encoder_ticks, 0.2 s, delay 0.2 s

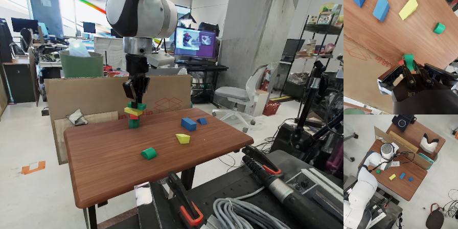R joints 4 43 5 -94 -6 137 -27, 678 104 93, 0 0 -100, -64 76 0, 27. Camera 114 315 319, 77 -50 -40, -50 -86 9
2095,2536,2106,975,1977,3612,1736,27

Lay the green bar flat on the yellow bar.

2097,2548,2109,999,1978,3604,1735,0
